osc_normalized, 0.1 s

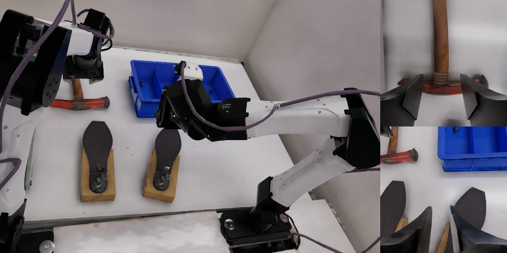R 261 -52 168, 88 10 -46, 7 -99 -7, 25. L 467 140 84, 61 5 -79, 9 -100 0, 51. Camera -267 192 715, 61 -39 -69, -25 -92 30

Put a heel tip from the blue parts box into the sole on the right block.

[0.035, -0.046, 0.002, -0.004, 0.022, -0.014, 0.43, -0.001, 0.000, -0.003, 0.000, 0.000, 0.000, -0.19]
